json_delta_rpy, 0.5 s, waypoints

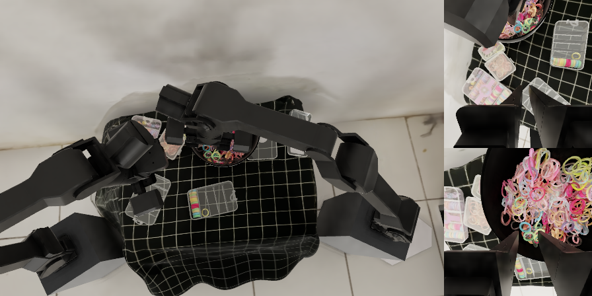R 220 21 79, 3 8 -100, -19 -98 -8, 26. L 165 149 114, 21 -32 -92, -96 -26 -13, 10. Camera -2 6 829, 27 -2 -96, -9 -100 0

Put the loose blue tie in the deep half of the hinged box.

{"right": {"position": {"x": 2.1, "y": 5.0, "z": -13.4}, "rotation": {"roll": 0.0, "pitch": 0.5, "yaw": -0.9}, "grip": 0.31}, "left": {"position": {"x": -0.3, "y": 4.2, "z": -14.0}, "rotation": {"roll": 2.2, "pitch": 0.9, "yaw": -0.7}, "grip": 0.12}}
